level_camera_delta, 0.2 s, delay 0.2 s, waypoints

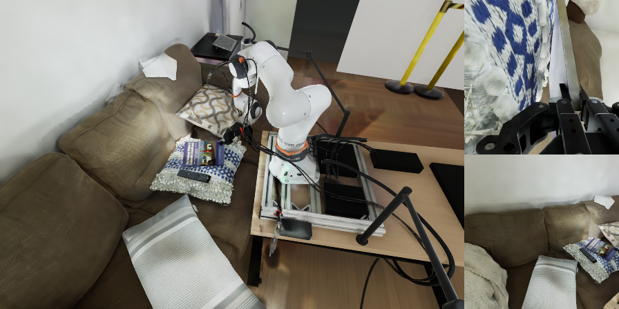R -62 916 982, -65 19 -73, -5 -98 -21, 11. Camera 1105, 0 71 70, 100 0 0

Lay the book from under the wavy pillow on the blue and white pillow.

R498504502500500498489
